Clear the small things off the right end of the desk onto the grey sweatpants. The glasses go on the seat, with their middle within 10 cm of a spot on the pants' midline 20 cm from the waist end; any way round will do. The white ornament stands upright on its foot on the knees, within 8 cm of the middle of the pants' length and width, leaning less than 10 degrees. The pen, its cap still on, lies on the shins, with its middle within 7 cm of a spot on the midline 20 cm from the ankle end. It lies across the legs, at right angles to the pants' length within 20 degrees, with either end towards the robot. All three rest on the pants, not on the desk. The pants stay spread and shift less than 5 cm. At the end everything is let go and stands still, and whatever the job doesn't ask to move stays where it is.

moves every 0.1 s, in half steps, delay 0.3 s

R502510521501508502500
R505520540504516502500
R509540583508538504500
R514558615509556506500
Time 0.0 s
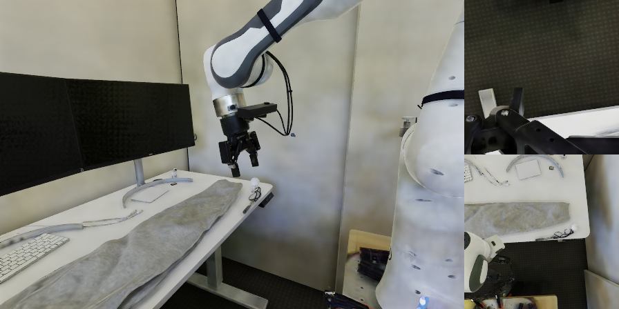C513 R512552406522597492437508423089e589442350

R518574644512574507500
R517582657514586507500
R512582660514594507500
R507580656514596510500
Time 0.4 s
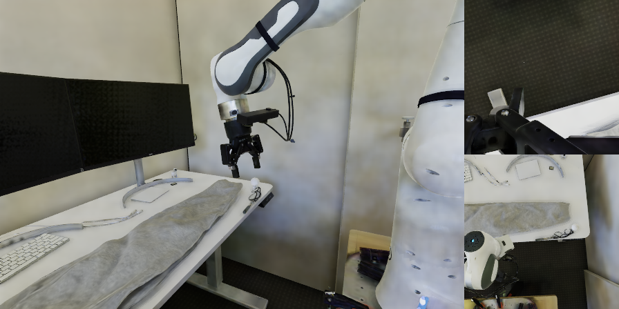C513 R513557417518598492424508436089e586442353

R503578654514596510500
R502576656514596510500
R501572648511588510500
R500568639511578510500
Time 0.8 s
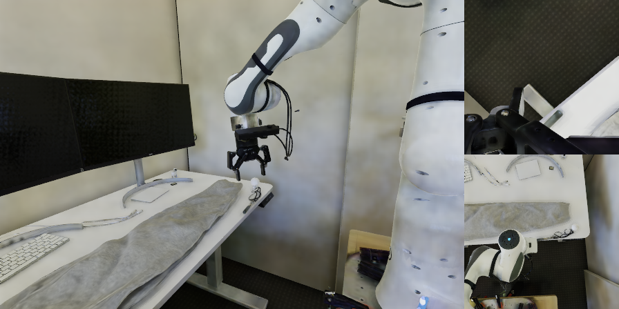C513 R517569439510599493403508476089e579445364

R499558618509564506500
R498550602506552506500
R494536578503538505500
R495526561503528505500
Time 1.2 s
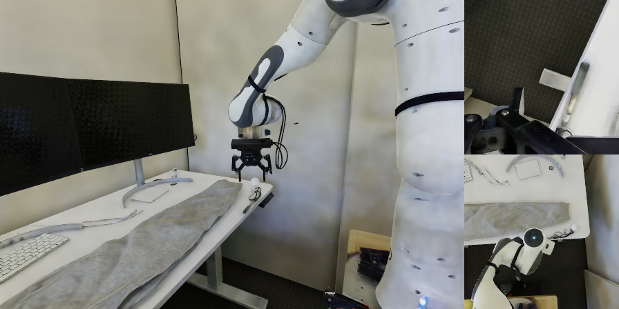C513 R520579460503600498402503519089e571450375

R493514540502518503500
R493506526501512502500
R494500516501508502500
R495498511499506503500
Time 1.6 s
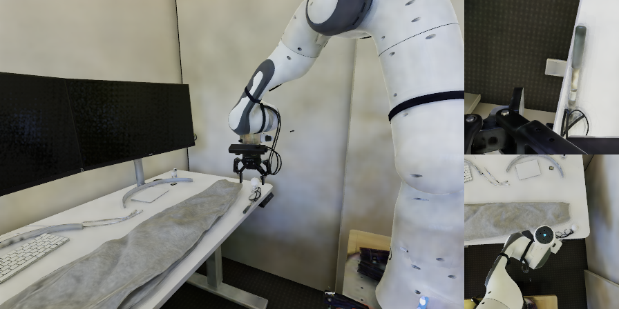C513 R520585470501600500407501536089e566455382

R496500508
R497500507
R499500506
R501502504
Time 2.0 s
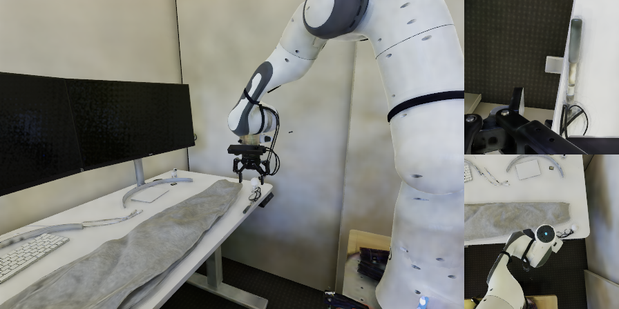C513 R520585472501600500407501538089e565456383

hold
hold
hold
hold
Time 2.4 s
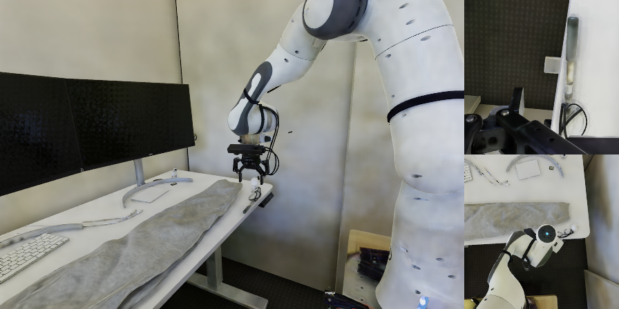C513 R519585473500600500408500539089e565456384

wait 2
R499518506499500498460
R495538515499500498460
R494572523499500496460
R493602529498498494467
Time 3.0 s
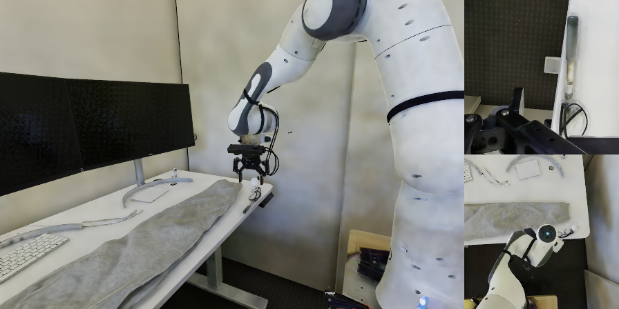C513 R519586473500600500408500540088e564456385

R493612529499498496476
R492612524501498497486
R490590518
R490568514
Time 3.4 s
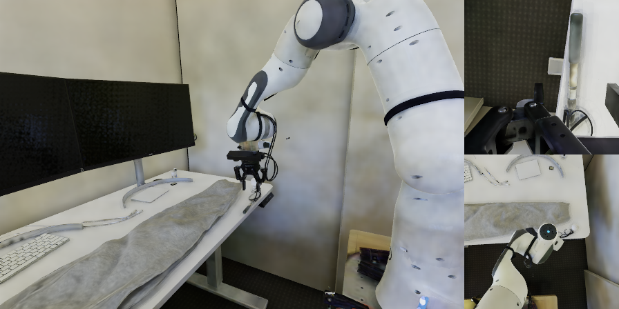C513 R519594475502600499408503540052e561460388

R490542511
R492524510
R493512507
R493506507
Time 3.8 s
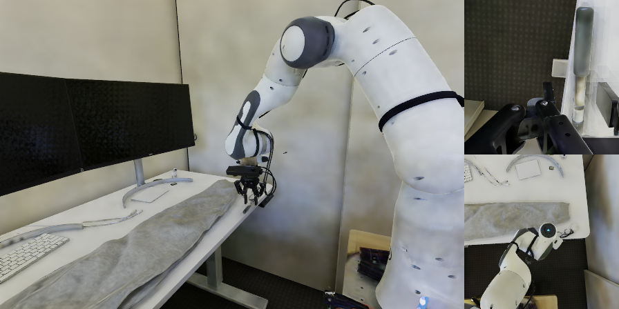C513 R519608476505600498409505541042e556468395

R493506504
R493506504
R495508503
R495508503
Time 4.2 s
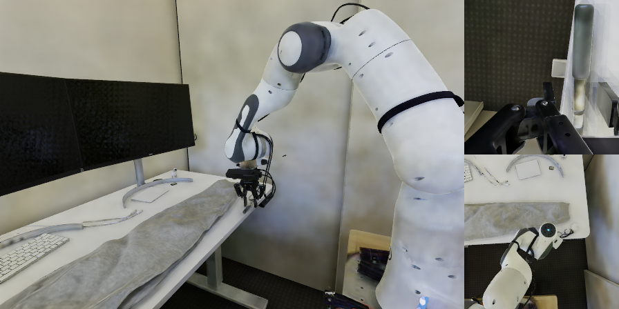C513 R519611477505600498409505541042e555470396

R495508503502496503460
R495506503502496503460
R495504503501496502461
R498506501501496502471
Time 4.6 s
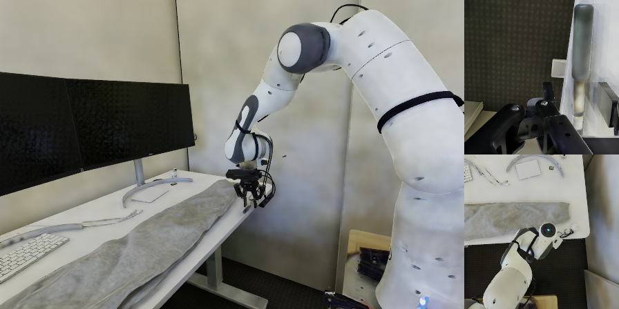C513 R519611477504600498409505541041e554470396

R500506500501496502481
R500506500501496502490
R500506500501496502491
R499506498500498500491
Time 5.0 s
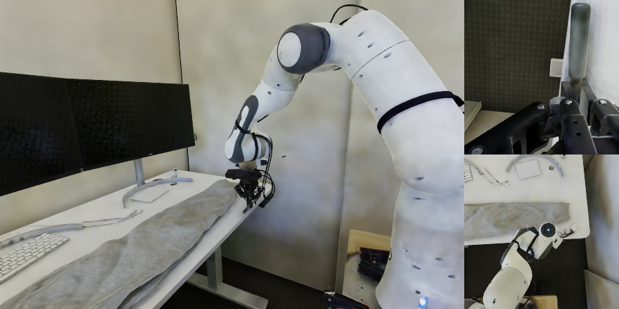C513 R518611477504600499409504541010e554470396

R501506497
R501506497
R501506497
R501506497
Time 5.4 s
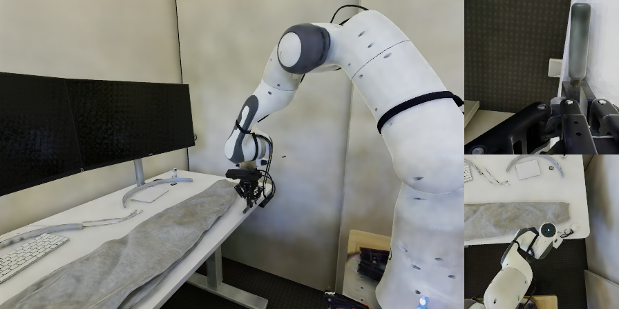C513 R518611478504600499408504540010e555470396

R501506497
R501506497
R501506497
R501506497
R501506497
R497502492
R496500486
R490498473
R485498459
R479492442
R473486427
R475454426
R481422431
R481396460499480498491
R478376485500458500491
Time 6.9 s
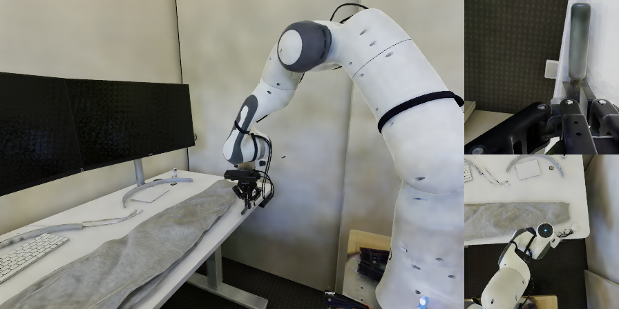C513 R515611474503600500408503538010e554469395

R469388508499434498491
R457408526496420498491
R446436538497412495491
R443456547497410495491
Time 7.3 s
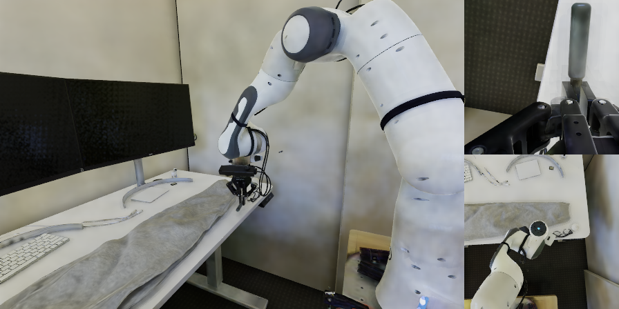C513 R509603470501600501404501526010e555465391

R440474554498408494491
R439486560498408494491
R436490563498406494491
R433492566498406494491
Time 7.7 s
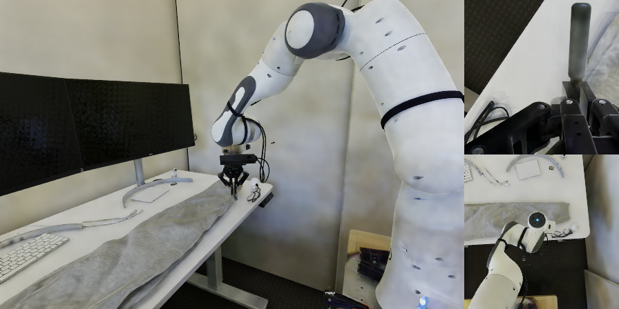C513 R500594474499600501402499483010e556465391

R429500571498406494491
R426510573499408496491
R441532563501428494491
R456550553500448493491
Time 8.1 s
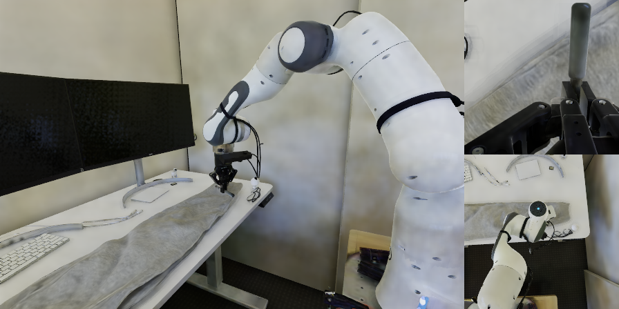C513 R489595481498600500421498439010e554473398

R478552536500470493491
R490544525500482493491
R500522519502490492491
R502504518503494493491
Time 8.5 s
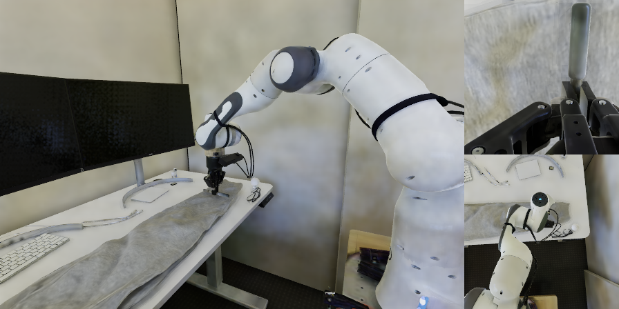C513 R480601488497600500447498415010e550483405

R503494515503496493491
R505494511503498493491
R507494510503498493491
R507494510502498492491
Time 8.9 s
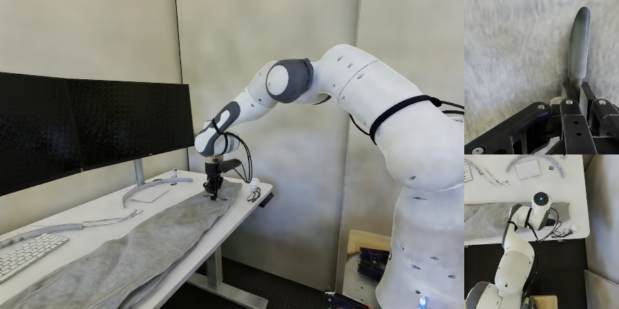C513 R478607490497600499451497413010e549489407

R507494510502498492533
R507494510502498492533
R507494507503498493532
R507494503501500494523
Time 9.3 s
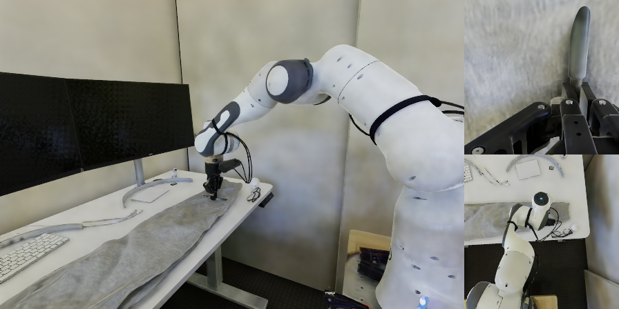C513 R478607490497600499451498413010e549490407

R504496499499502496513
R503496498
R502494499
R499494498
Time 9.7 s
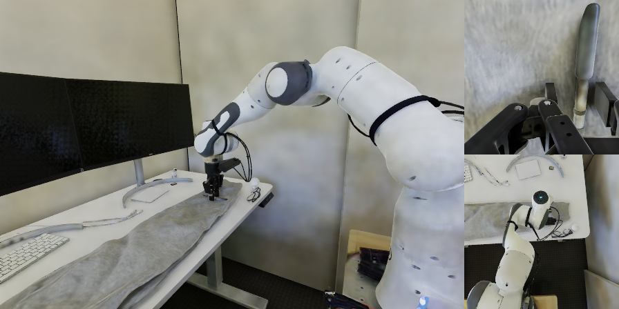C513 R479607491499600500453499412041e549491408

R499494498
R499494498
R499496498
R501496497
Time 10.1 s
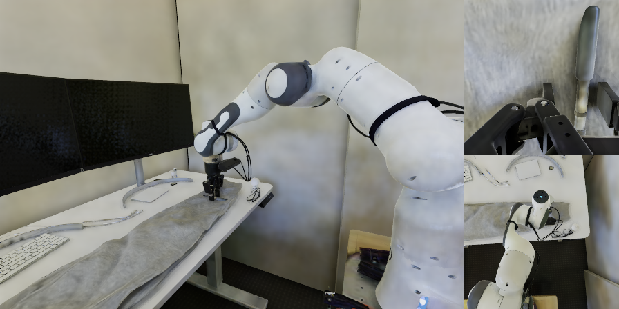C513 R479607491500600499452499412042e548491408

R501496497
R502496499
R503496501
R503496501
R503496498
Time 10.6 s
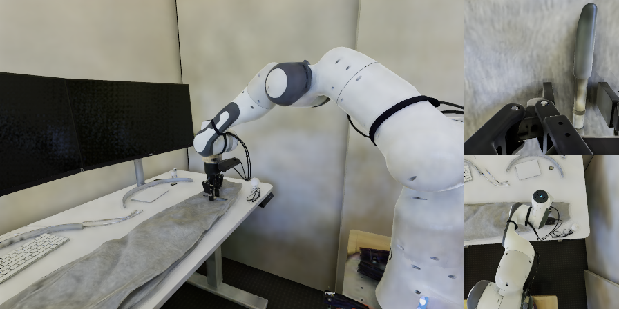C513 R479607491500600500452500412042e548491408

R503498498
R502498499
R501498497
R501478497
R501458497
R506424501
R511396502
R535390517500500500540
R558394534499500503540
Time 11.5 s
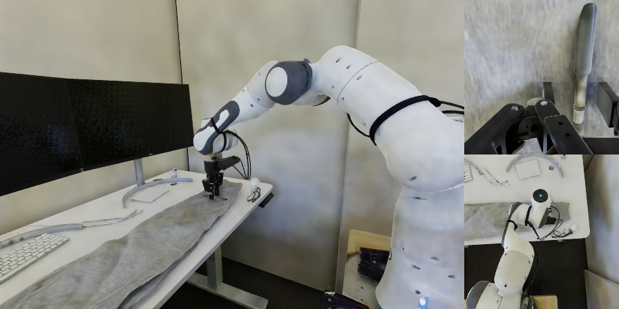C513 R479604491500600500452500412042e549489407

R595426557499500503540
R622454573498498504530
R639486584495498503521
R641504587495496503512
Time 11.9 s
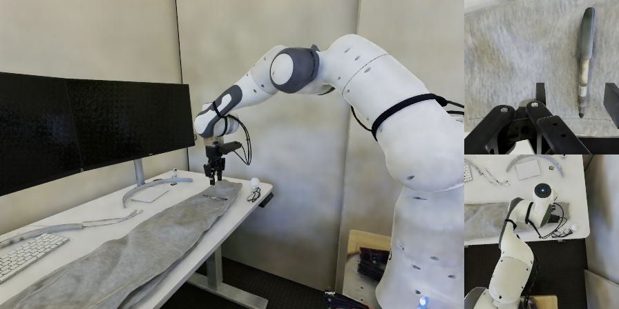C513 R483587496502600502450502413059e552483405

R629512583494496506500
R614514583496496508500
R594514577496496508500
R577516574497496509500
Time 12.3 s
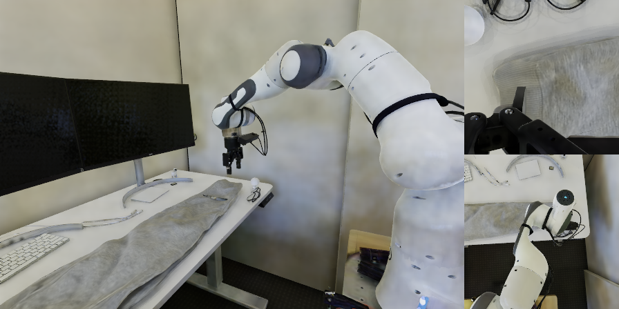C513 R505582509504600502449503414085e560480408

R557518565497496509500
R546518559497494509500
R528518546498494508500
R516518539498494508500
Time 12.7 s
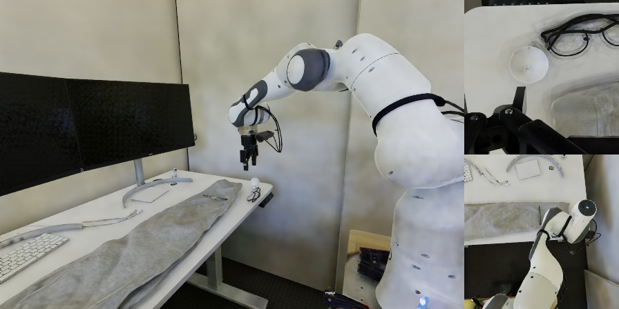C513 R524582519504600501449503414085e566482412

R501518528498496508500
R492516520498496508500
R488516515498496508500
R487514513498496508500
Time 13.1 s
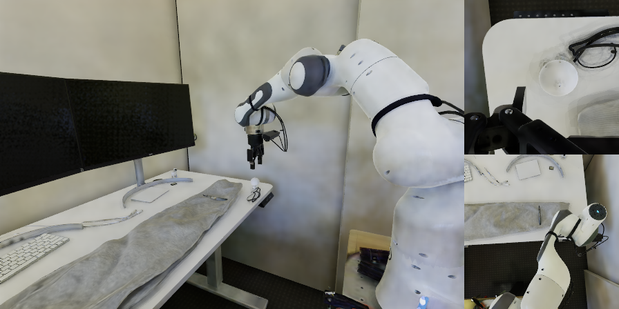C513 R531582525504600501449503414085e568485415

R489514512497496509500
R488514510497496509500
R490514511498496508500
R494512509
